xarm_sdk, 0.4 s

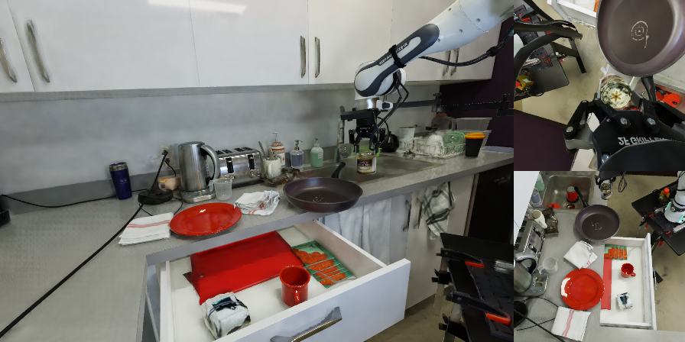R 452 -316 187, -4 3 -100, 95 -31 -5, 70. Camera 359 699 381, 51 -82 -25, -86 -51 -7
arm.set_servo_cartesian([451.7, -316.3, 186.8, -177.1, -0.9, 71.8])
arm.set_gripper_position(673)

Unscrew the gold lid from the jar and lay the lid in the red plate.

arm.set_servo_cartesian([437.4, -405.9, 112.9, -180.0, 0.0, 46.1])
arm.set_gripper_position(284)
